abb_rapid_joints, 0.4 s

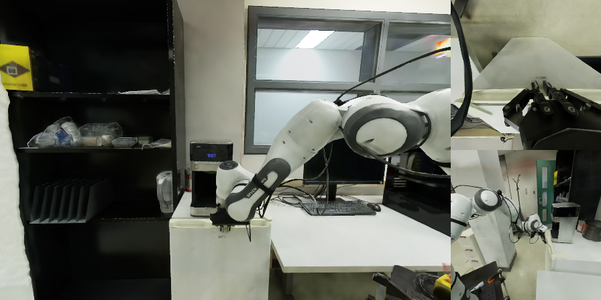R joints 37 45 -24 -98 -3 152 63, 710 157 -15, 28 -22 -94, 62 79 0, 21. Camera 150 648 443, 75 -65 -14, -66 -76 1
MoveAbsJ [37.2,45.4,-24.3,-98.0,-2.8,151.5,62.9], vmax, fine, tool0;
g_MoveTo 20.6;

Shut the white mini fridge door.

MoveAbsJ [44.3,31.8,-28.2,-107.1,-6.1,146.4,65.5], vmax, fine, tool0;
g_MoveTo 80.5;
